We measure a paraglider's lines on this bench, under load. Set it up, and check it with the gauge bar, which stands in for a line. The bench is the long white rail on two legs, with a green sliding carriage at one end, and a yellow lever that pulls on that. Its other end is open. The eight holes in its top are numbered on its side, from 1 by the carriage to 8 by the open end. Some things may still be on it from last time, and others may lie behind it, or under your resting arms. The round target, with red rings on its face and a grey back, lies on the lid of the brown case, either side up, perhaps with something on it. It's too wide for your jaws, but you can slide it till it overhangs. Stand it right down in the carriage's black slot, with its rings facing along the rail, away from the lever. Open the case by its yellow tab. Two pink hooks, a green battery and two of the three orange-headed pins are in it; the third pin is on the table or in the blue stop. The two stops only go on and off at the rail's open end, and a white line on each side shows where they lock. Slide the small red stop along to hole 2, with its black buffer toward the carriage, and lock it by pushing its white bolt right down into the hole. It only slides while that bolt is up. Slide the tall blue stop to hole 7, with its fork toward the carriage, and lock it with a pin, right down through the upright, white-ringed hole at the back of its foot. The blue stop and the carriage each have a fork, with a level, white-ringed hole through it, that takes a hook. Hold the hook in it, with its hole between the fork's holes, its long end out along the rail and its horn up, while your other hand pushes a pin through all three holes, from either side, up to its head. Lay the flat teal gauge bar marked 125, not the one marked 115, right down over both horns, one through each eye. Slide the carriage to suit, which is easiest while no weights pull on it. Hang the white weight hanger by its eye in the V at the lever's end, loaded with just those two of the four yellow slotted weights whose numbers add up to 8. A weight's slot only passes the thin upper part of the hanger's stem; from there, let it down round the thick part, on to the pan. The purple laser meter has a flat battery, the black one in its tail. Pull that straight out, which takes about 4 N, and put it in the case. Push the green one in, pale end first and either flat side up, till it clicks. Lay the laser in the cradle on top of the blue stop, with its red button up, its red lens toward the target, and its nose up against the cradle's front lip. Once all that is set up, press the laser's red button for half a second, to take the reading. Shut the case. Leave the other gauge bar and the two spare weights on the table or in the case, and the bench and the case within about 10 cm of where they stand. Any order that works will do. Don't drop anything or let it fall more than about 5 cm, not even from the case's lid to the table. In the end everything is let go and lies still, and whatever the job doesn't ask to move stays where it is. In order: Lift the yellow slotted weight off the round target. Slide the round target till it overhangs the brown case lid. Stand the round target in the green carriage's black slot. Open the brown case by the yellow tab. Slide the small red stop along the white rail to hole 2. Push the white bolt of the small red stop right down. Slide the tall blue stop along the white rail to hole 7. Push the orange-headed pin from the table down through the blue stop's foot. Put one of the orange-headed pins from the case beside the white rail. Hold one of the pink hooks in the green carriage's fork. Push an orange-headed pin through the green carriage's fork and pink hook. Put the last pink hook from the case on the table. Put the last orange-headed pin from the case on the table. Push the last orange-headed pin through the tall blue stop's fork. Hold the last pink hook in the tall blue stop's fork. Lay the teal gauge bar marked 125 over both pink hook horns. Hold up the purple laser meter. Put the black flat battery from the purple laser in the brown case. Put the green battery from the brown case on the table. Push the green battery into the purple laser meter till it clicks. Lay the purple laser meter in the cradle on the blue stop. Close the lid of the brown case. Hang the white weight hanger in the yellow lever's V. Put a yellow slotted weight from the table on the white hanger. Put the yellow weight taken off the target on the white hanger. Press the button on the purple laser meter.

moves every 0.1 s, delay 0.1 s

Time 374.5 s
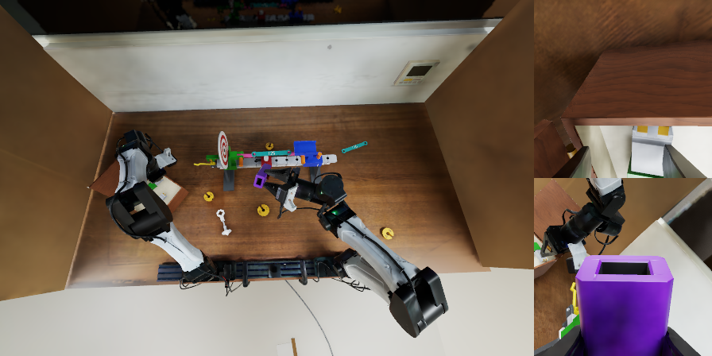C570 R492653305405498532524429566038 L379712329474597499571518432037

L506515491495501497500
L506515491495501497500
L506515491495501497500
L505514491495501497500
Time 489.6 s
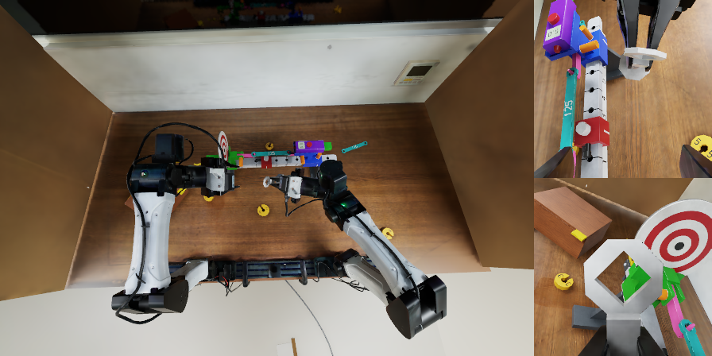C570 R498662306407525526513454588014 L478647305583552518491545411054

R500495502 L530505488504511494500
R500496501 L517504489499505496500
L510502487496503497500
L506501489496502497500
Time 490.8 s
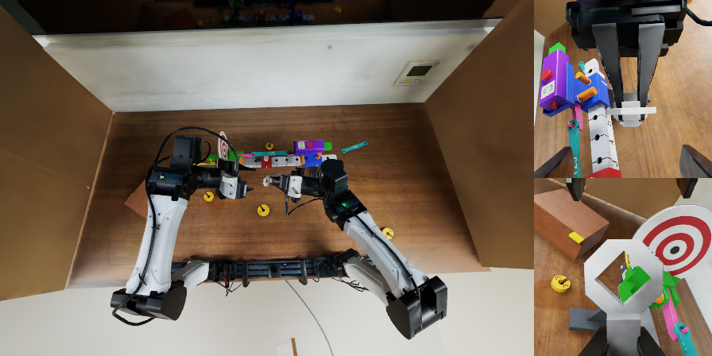C570 R498661306407524526513454588014 L486648303587547512485550414054

hold
hold
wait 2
L507505501
L513509501500499501500
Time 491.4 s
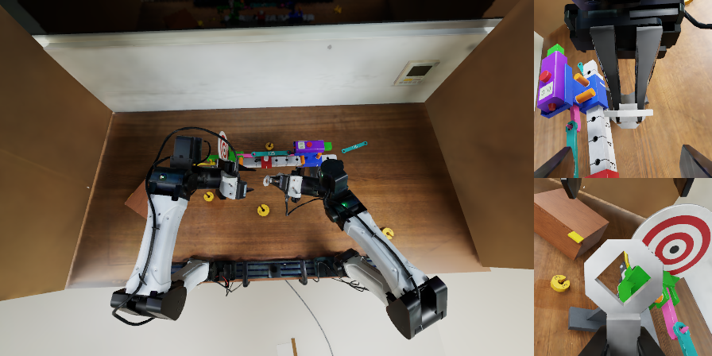C570 R498661306407524527513454588014 L486648302587547511484549414054

L512508501
L509508502498497502500
L508507504499497502500
L508508504499497502500
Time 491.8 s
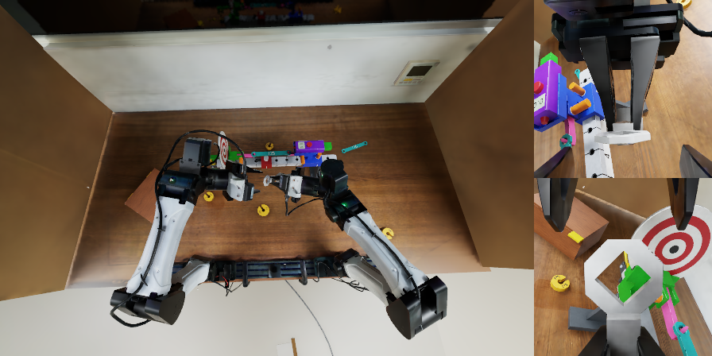C570 R498661306407524527513454588014 L491651302588546509483550415054

L504506504499496503500
L503504504499496502500
L504503505500497502500
L505504505500497502500
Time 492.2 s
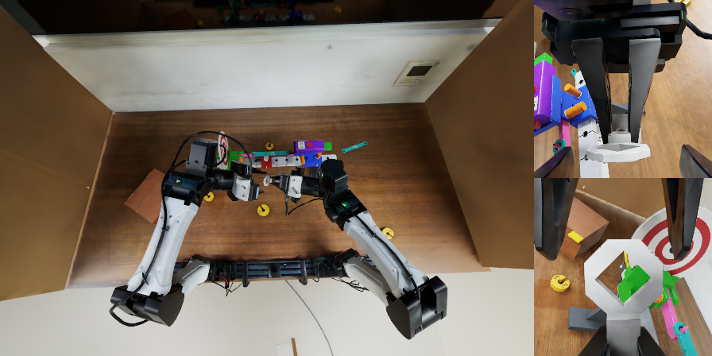C570 R498661306407524527513454588014 L494652302588547509483548414054

L505505505501497502500
L504506506500497502500
L501504505500497502500
L500502505501497502500
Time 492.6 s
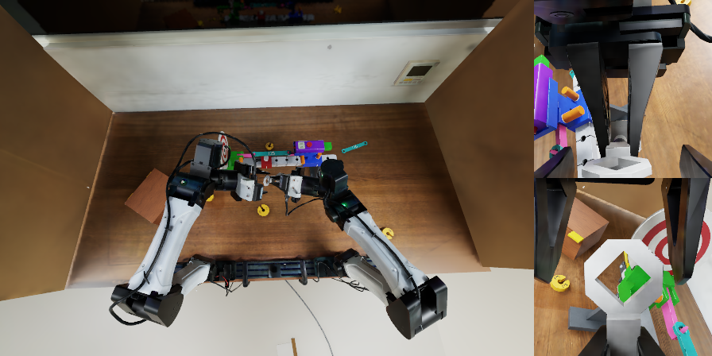C570 R498661306407524527513454588014 L496653302588547509483548414054

L499502505501497502500
L498502505501497502500
L498501505502497502500
L498501505502497501500
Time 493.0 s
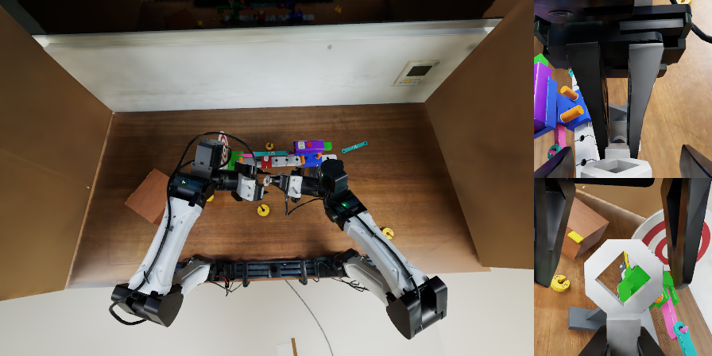C570 R498661306407524527513454588014 L496653302587548509483547414054

L498501504
L499500502
hold
hold
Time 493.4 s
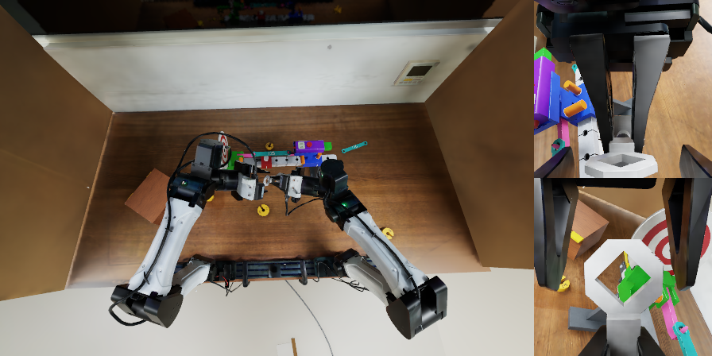C570 R498661306407524527513454588014 L496654303587548511485548414054

hold
hold
hold
L500500500500501500466
L500500500500501500466
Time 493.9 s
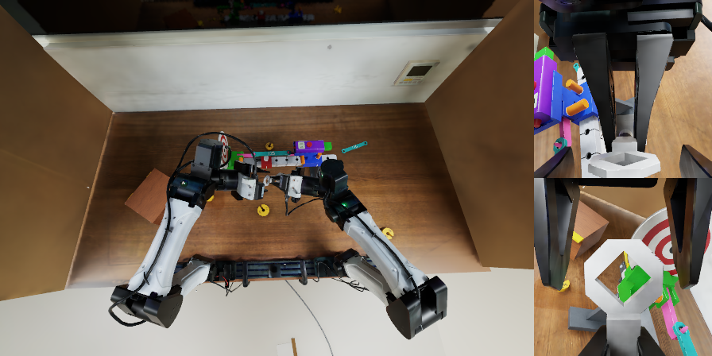C570 R498661306407524527513454588014 L496654303587548512485548414036

L500500500500501500484
L500500499500501500488
L500500499500501500488
L500500499500501500488
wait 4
R500500501500500501532
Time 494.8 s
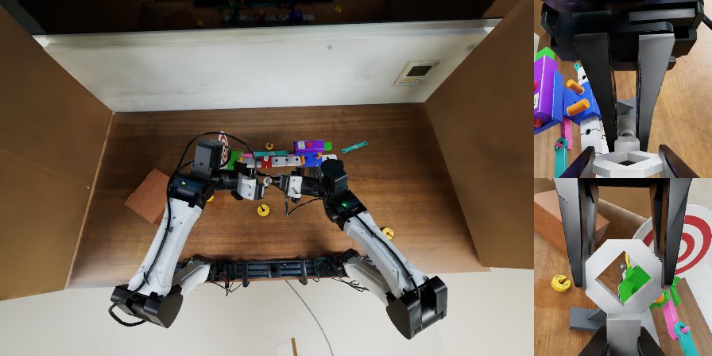C570 R498661306407524526513454588014 L496654304587548512485549414032

R500500501500500501532
R500501501500500500521 L501499501
R500503500 L501498502
R500503500 L501498502
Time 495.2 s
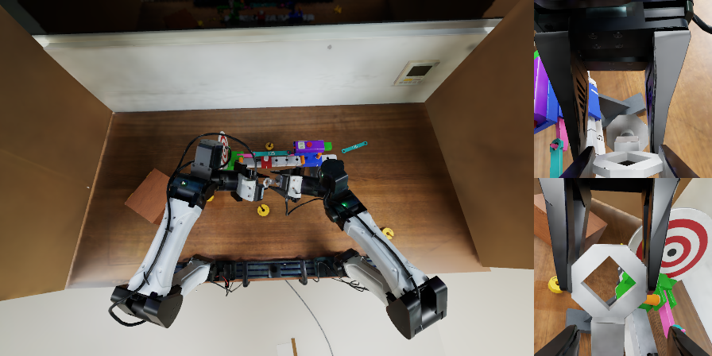C570 R498660306407523527513452587044 L495654303586549511483548414032

R500503500 L501498503
R500503500 L500498503
R500502500 L500499502
L500499501
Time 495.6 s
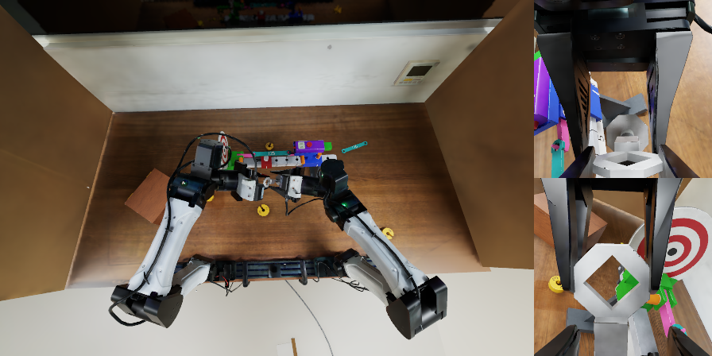C570 R498661306407524527513453587044 L496654303587549511483549414032

hold
hold
hold
R519497495
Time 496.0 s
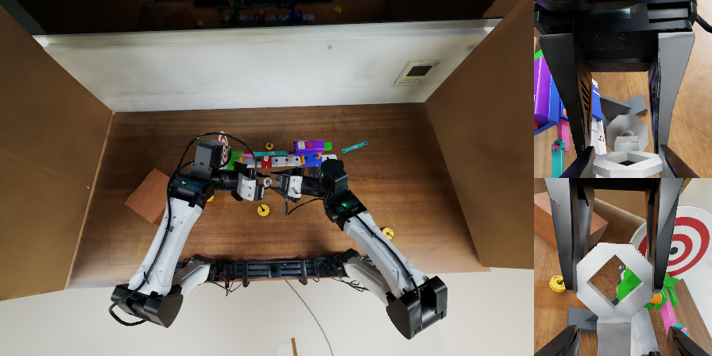C570 R498661306407524527513453587044 L496654303587549511484548414032

R537493489
R530488488503498501500
R512487486506495502500
R499496490504494502500
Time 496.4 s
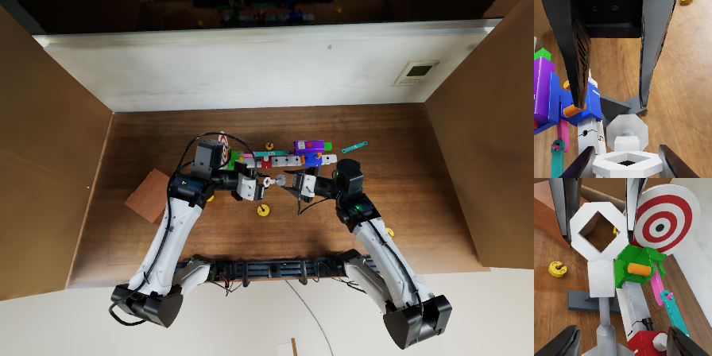C570 R508659305408525530516455588044 L496654303587549511484548414032

R498498493502495501500
R498499494502496501500 L495497500
R499500495501497501500 L489494500500499500490
R499500496 L469497498495494501490
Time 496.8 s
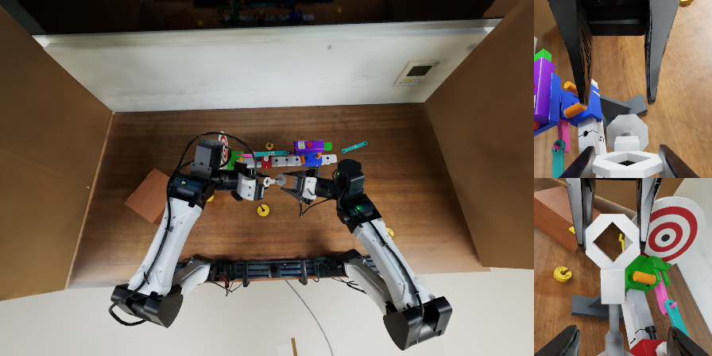C570 R507659304407524527514454588044 L495653303587548511485547413032

R500500497 L452502498492490501490
R500501498 L440510499489485501490
L436513499489482500490
R500502500 L435517499488481500490
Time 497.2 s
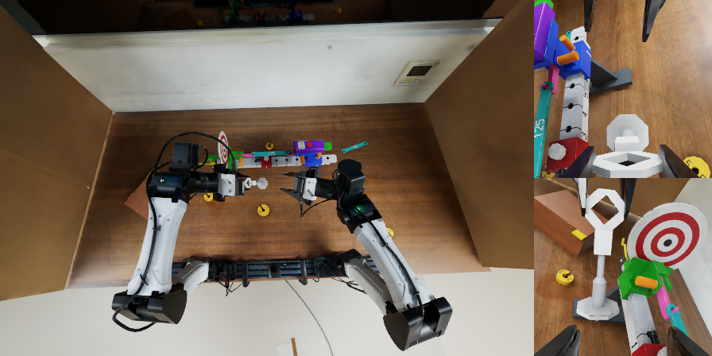C570 R507658303406523526513453587044 L476656303583553518502529404032

R500503500 L434520498487481501490
R500503500 L435525501486482502490
R500503500 L434528505486483504490
R500503500 L434530510487486508490
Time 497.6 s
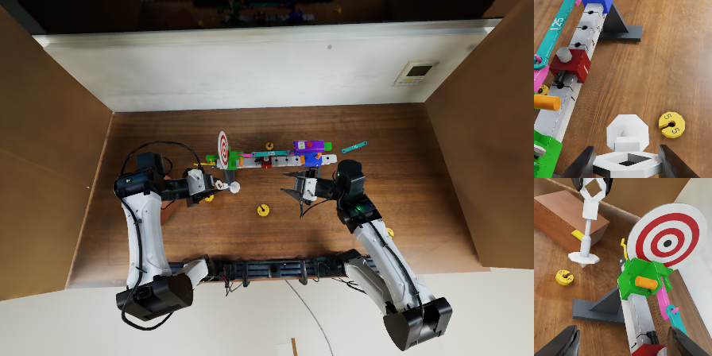C570 R507658303406523526513454588044 L453663303578556528528509404032

L434533513487488511490
L438536519487493514490
L442538523487496516490
L449540531489501520490
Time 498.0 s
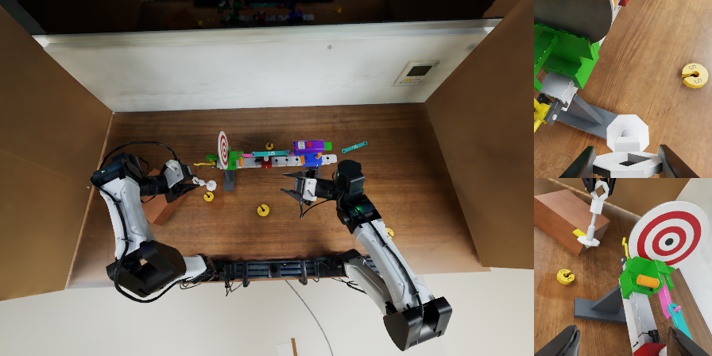C570 R507659303406523526513454588044 L433672312568567529539500408032

L453541537491504522490
L457542541491507523490
L461543543491509524490
L476539537492508522490
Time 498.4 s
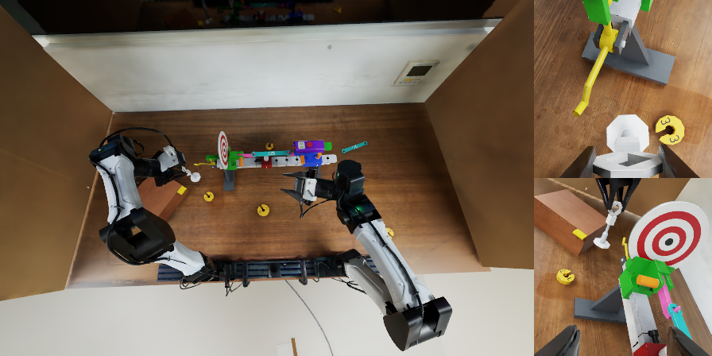C570 R507659303406523526513454588044 L420682326555580524535503406032

L489534530493507519490
L502521514494504513490
L508513504495502508490
L505508497496500505490
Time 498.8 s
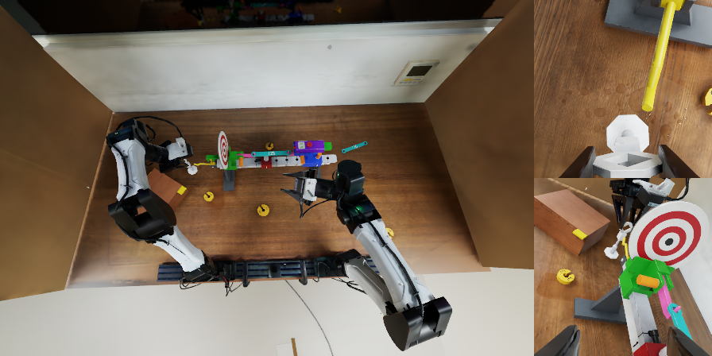C570 R507659303406523526513454588044 L418691337542589517527506404032

L502507494496500503490
L500507492496500502490
L500506492496500502490
L501506492496500502490
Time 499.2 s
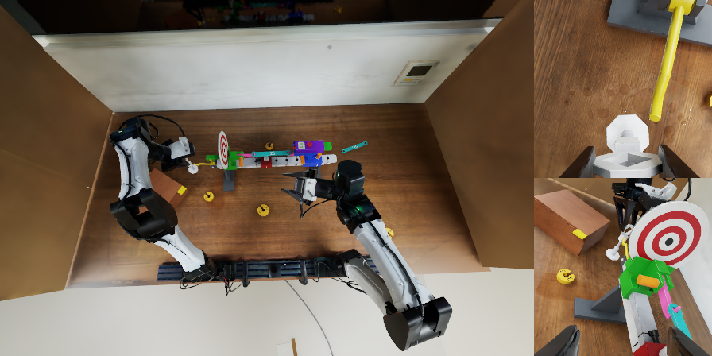C570 R507659303406523526513454588044 L418691338541589517527506404032

L501506492496500502490
L501505492496500501490
L501502495
L501500497
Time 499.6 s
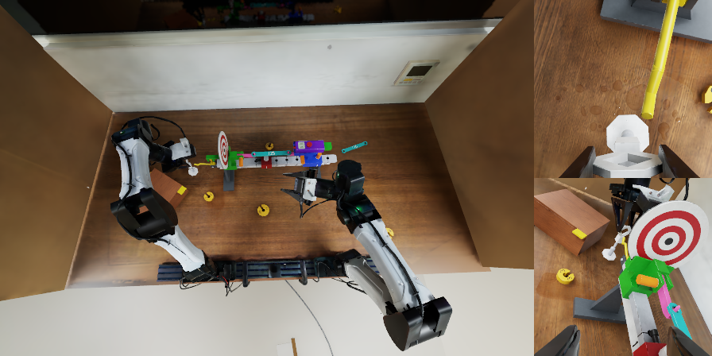C570 R507659303406523526513454588044 L418692337540590515527504404032

L501500498
L501499498
L501498499
L501498500
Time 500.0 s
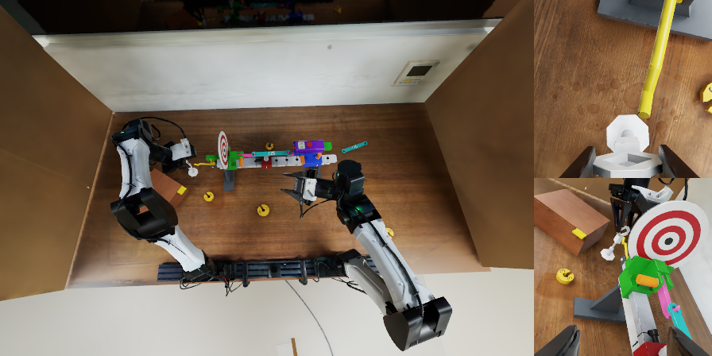C570 R507659303406523526513454588044 L418693336540591514527503404032

L501498500
L501498500
L500498500
L500498500
L500498500
L500498500
L500498500
L500498500
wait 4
L503500500500501502490
L505500500500501504490
L507500500500501504490
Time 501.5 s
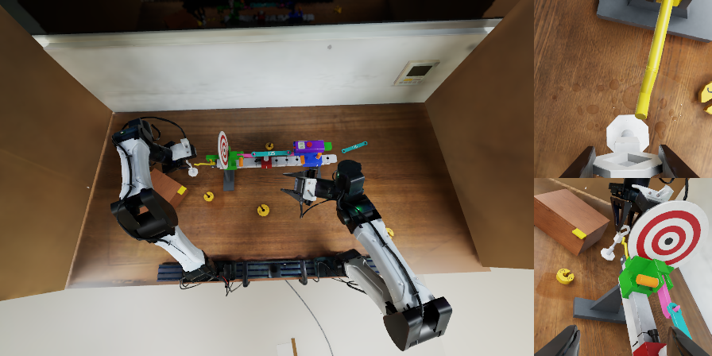C570 R507659303406523526513454588044 L420692335539591514527503404032

L507501500500500504490
L505503501500500503490
L505504501
L503504502
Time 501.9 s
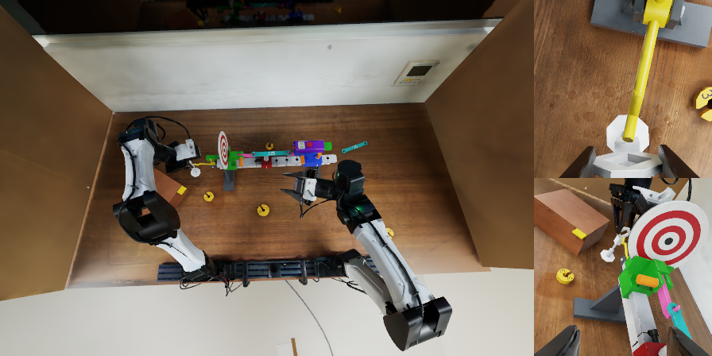C570 R507659303406523526513454588044 L422692335538592513525504403032

L500503502
L498502502
L498502502
L498502502
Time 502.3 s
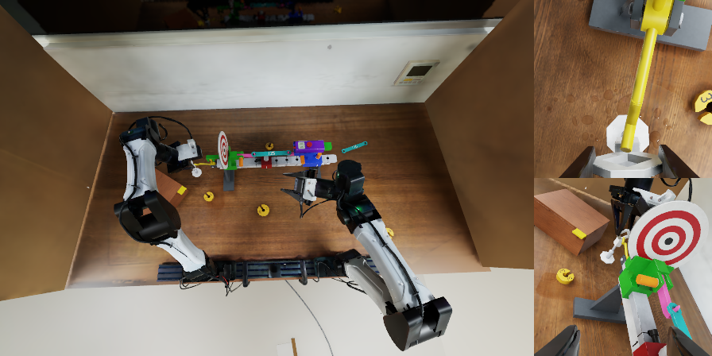C570 R507659303406523526513454588044 L423692335537592513525503403032

L498502501
L498502501
L499501500
hold
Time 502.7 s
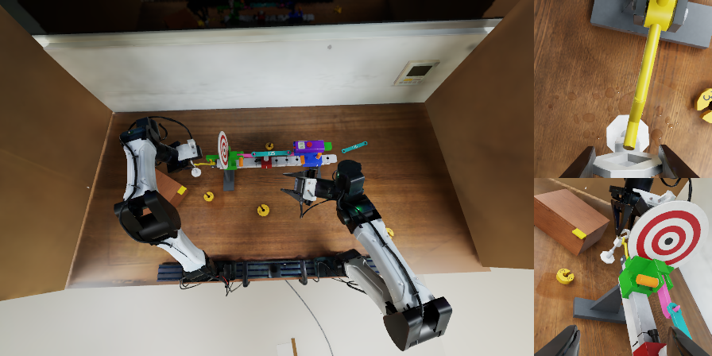C570 R507659303406523526513454588044 L423693335536592513526504403032

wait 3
L501501500
L503501501
L505502501500500499490
L506503501500499498490
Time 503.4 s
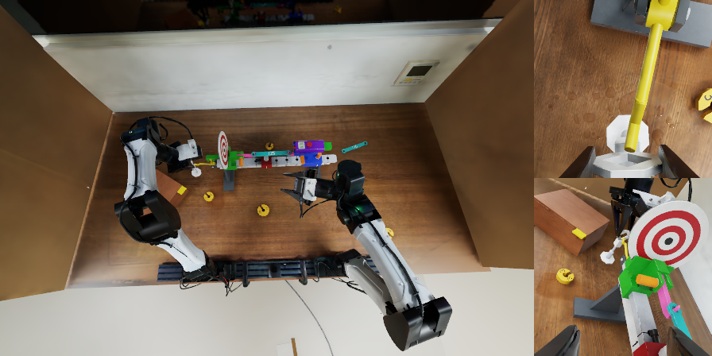C570 R507659303406523526513454588044 L423693336536592513525504403032

L507504500
L508504500
L509503501
L508503501
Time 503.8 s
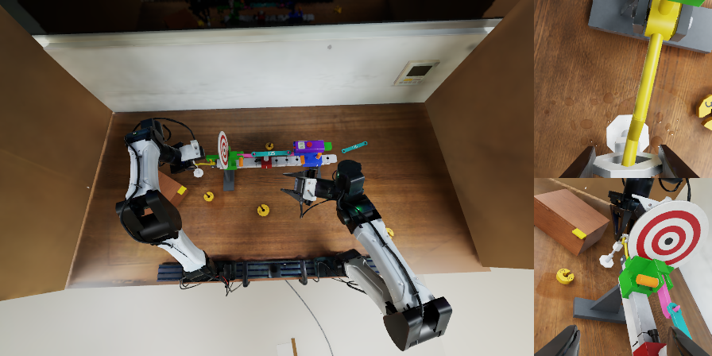C570 R507659303406523526513454588044 L425695336536592513526503404032

L506502500
L505502500
L504500500
L503499501
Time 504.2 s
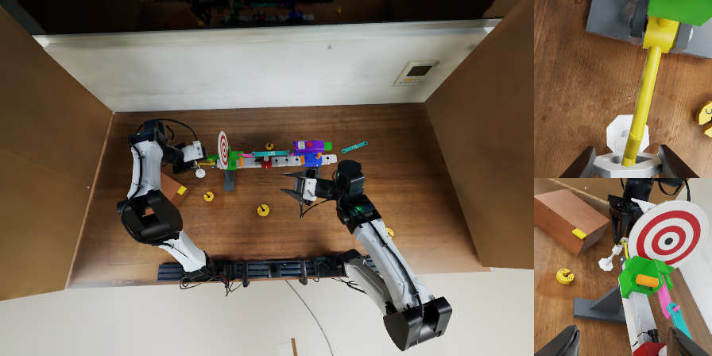C570 R507659303406523526513454588044 L426696336536592513526503404032

L502499501
L502499501
L501499501
L502499500
L502499500
L502499500
L501498501
hold
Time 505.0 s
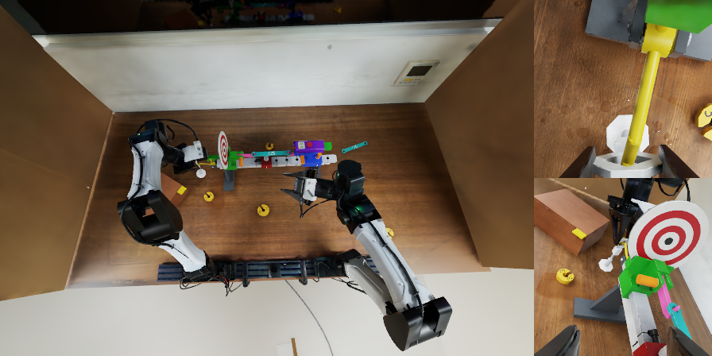C570 R507659303406523526513454588044 L427696336537592513527503404032

hold
hold
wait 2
L498502500500500497490
L496504500500500495490
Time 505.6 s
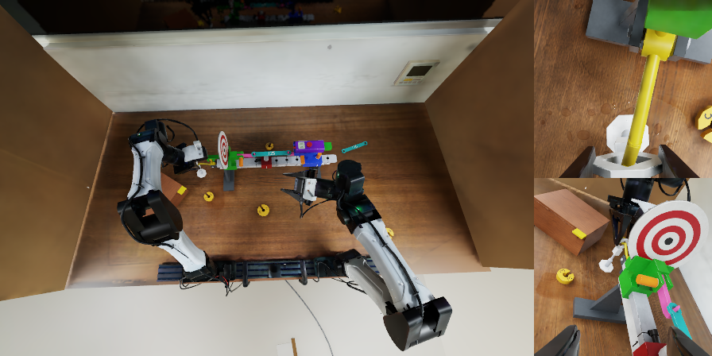C570 R507659303406523526513454588044 L427696336538592513527503404032

L497505500500500495490
L495508500500501494490
L494511499499501493490
L495515499498501493490
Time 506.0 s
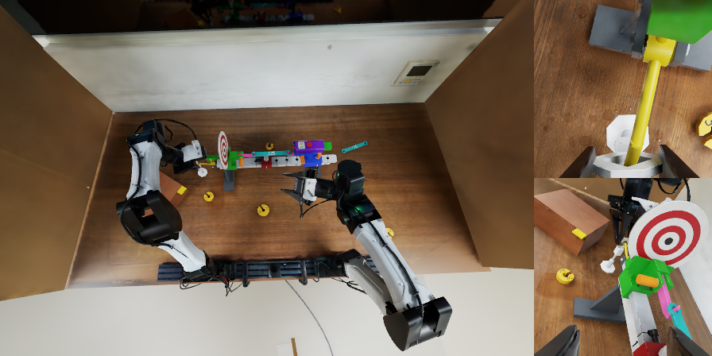C570 R507659303406523526513454588044 L427695336542590516527504404032

L496519500497501494490
L498519500497501496490
L498518498496501497490
L497516498497501497490
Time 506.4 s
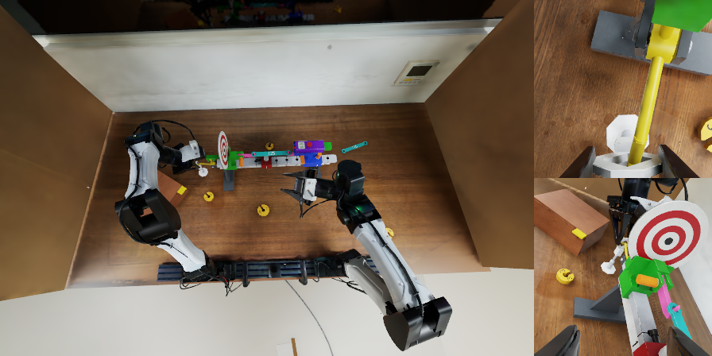C570 R507659303406523526513454588044 L427696337545588516527504404032

L497516498497501498490
L496516498496501498490
L496517498496500498490
L497514498497500499490
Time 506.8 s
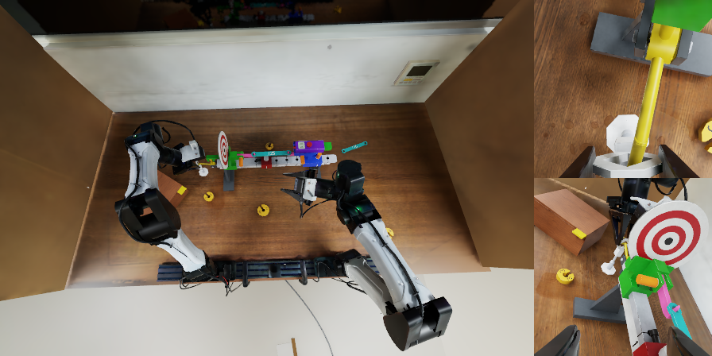C570 R507659303406523526513454588044 L427697337547587515527502404032

L498509498
L498505499
L498503500
L498503500
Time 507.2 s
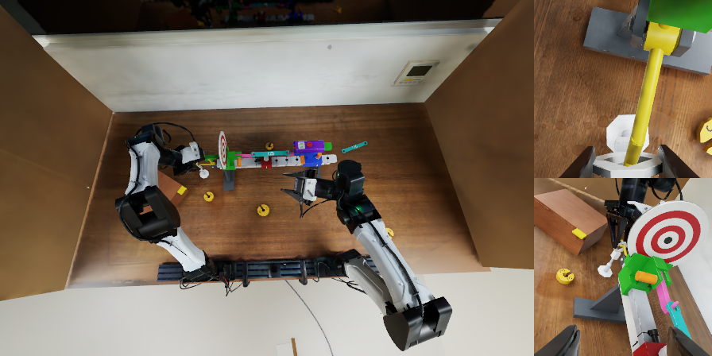C570 R507659303406523526513454588044 L427699336547587514526501404032

L498502500
L498501500
hold
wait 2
L499501500499500500532
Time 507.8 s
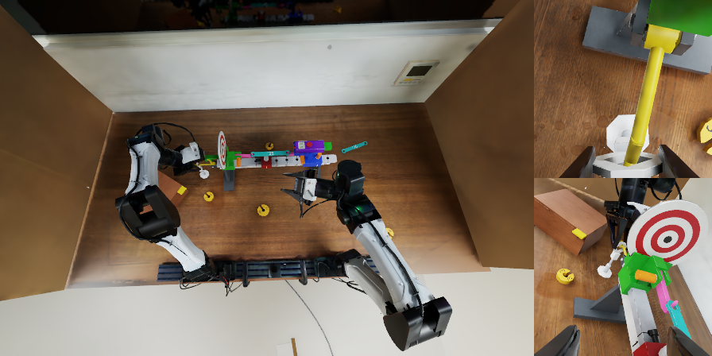C570 R507659303406523527513454588045 L427699336548587514526501404032

L499500500499500500532
L499500500500500500519
L501497501
L502496501
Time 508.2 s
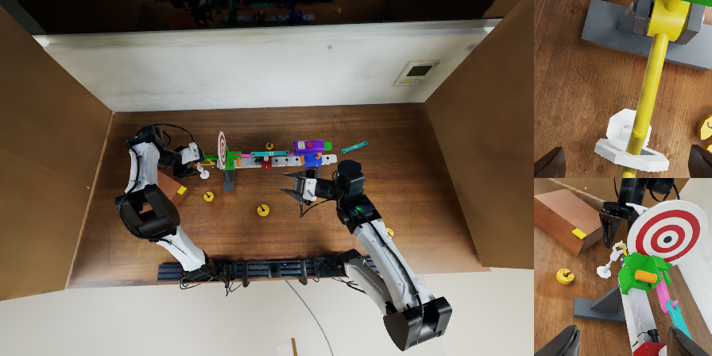C570 R507659303406523527513454588045 L426701336547587513527500404062

L502496501
L502496501
L502496501
L502496501
L502496501
L502496501
L502496501
L501496500
L501496500
L501496500
L501496500
L501496500
L501497500
L500497501
L500498500
hold
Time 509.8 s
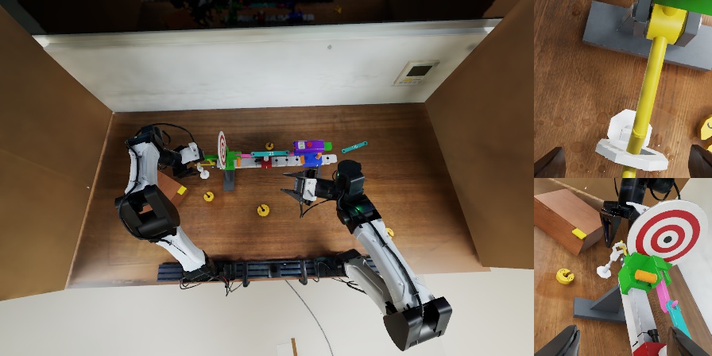C570 R507659303406523527513454588045 L426700336547587514527500404062

hold
R498509497498504500500 L497493499
R496519495495507500500 L494487498
R492543490488517501509 L483473492501498503500
R489560488482524501509 L473463487502495505500
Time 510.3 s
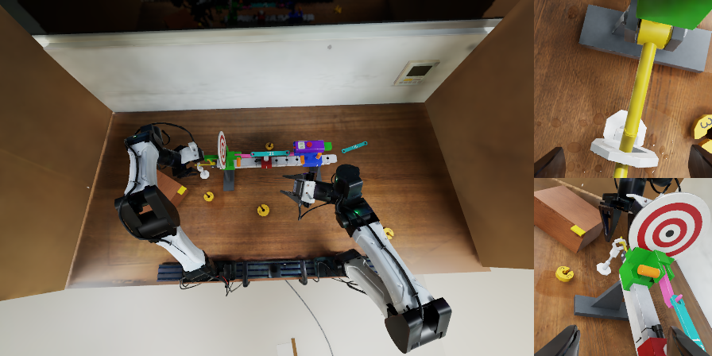C570 R505664301408523531518455587049 L426697334548587512526499404062

R490574489476531501510 L461462472503487511500
R494577495474536501506 L455466461504481517500
R497577499474540501509 L454473448501475520500
R500577501474542501506 L453481442498472520500
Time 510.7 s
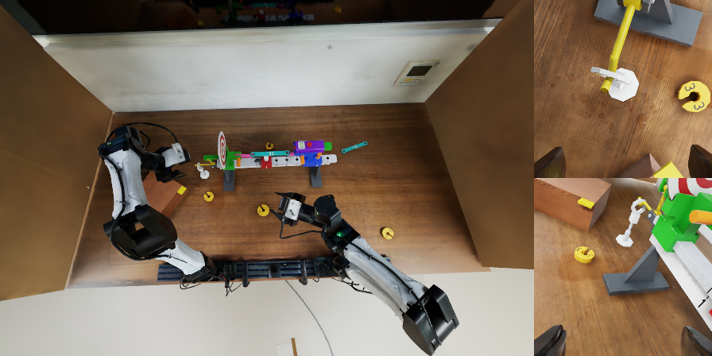C570 R498687292415528545538474589061 L414681324534590527540512409062

R503573503476541501506 L453487441496470519500
R507569504478540500500 L452489440496469519500
R508561503482537500500 L451489440496468519500
R507553502484534501500 L451488439496468519500
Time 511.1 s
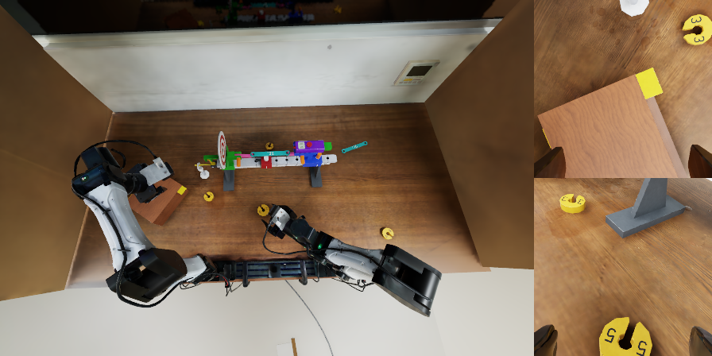C570 R494711289433543560564493577067 L401672305505593536561526425062

R508542502488529501500 L451487439496468519500
R504526504492524503500 L452487438496468518500
R498505508498517506500 L452487438496469518500
R496496508501511506500 L453486437496469517500
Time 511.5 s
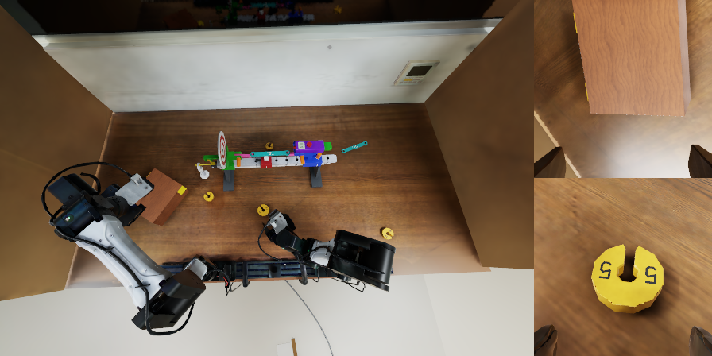C570 R497725287449553567579500561067 L387663287473589537574544448062

R496494507502506504500 L462492449496474513500
R495495504502503502500 L470498460496480509500
R495495503 L481506476495487503500
R494495503 L488510485495491499500
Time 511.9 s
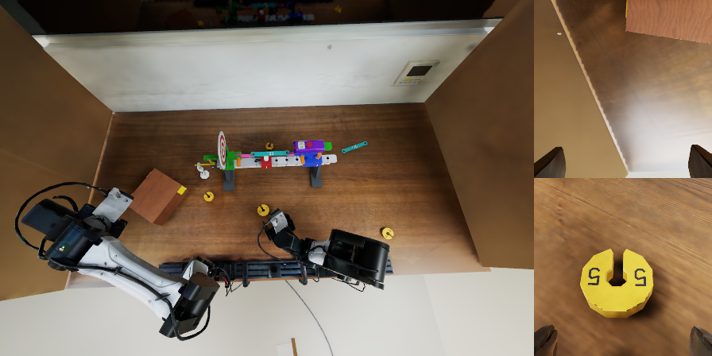C570 R497724288450551570582502557067 L378657274453583530575555464062

R495496502 L492512491496494498500
R497498501 L492511492496495498500
L492512493496495498500
L493511494496495498500
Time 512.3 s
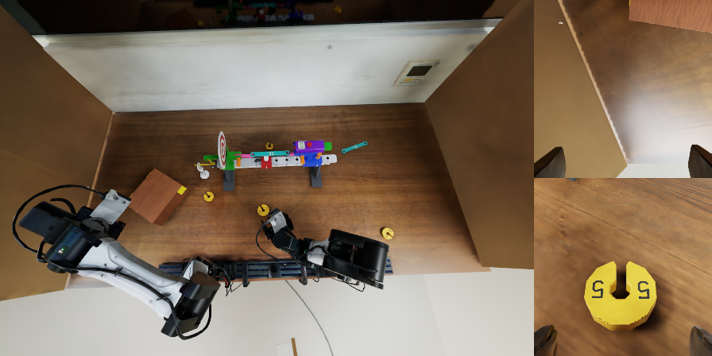C570 R496723289451550571583502556067 L378657273453583529576555465062

L494511495497496498500
L495508497498497498500
L496506498
L498502500
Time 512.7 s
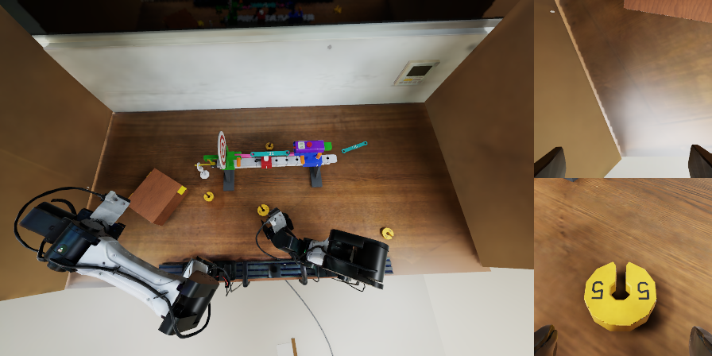C570 R496723289451550571583502556067 L376659272453585525578553466062

hold
hold
hold
R496505506
R492508511500498500500
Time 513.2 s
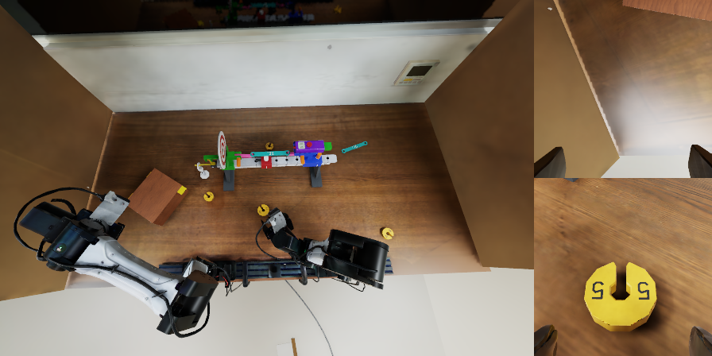C570 R495723289450550571583502556067 L376660272453585524578553466062

R491510514
R494508511499497499500
R495507509499497499500
R495504508
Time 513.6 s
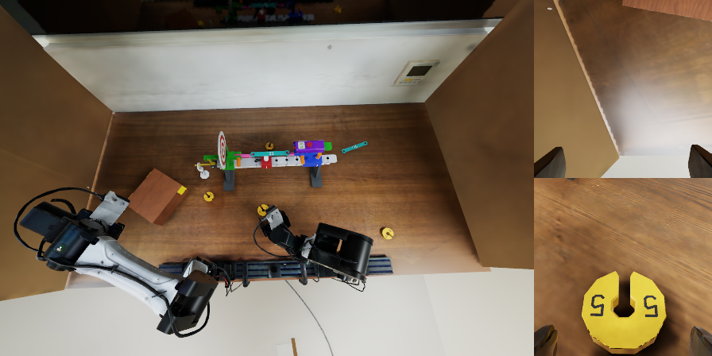C570 R493726293450550570582502557067 L376660272453585524578552466062

R495505508
R496504508
R496505508
R496504508
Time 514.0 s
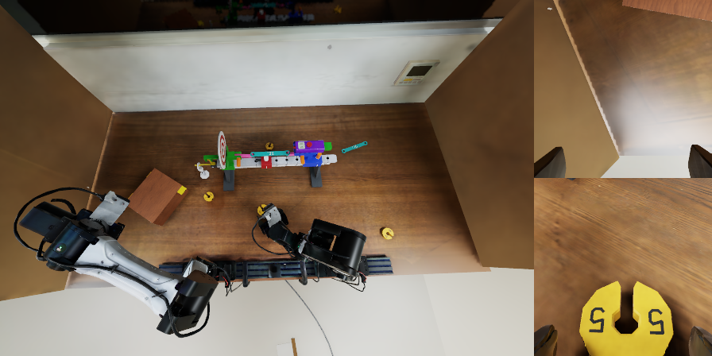C570 R491728295449550570581502558067 L376660272453585524578552466062

R497504507
R499502505
R501501503
R501500502
